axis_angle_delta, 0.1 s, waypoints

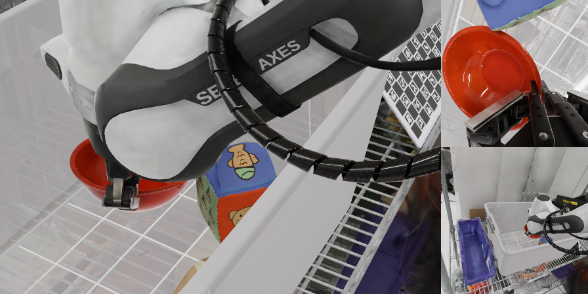R 801 -53 58, 17 -18 -97, -48 84 -24, 7. Camera 395 404 576, 42 -68 -59, -85 -52 0

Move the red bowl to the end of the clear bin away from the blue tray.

position: 0.0 -0.5 -0.2; rotation: -0.77 -0.62 -0.15 1.0; gripper: 0.0
